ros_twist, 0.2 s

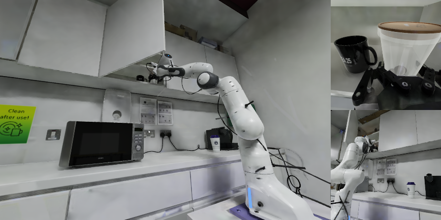R 675 279 720, 97 9 -25, 9 -100 1, 82. Camera -367 600 134, 89 -38 25, -39 -92 -3

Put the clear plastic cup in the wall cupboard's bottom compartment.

twist: {linear: {x: -0.003, y: -0.001, z: 0.000}, angular: {x: 0.00, y: 0.00, z: 0.00}}
gripper: {position: 0.041}
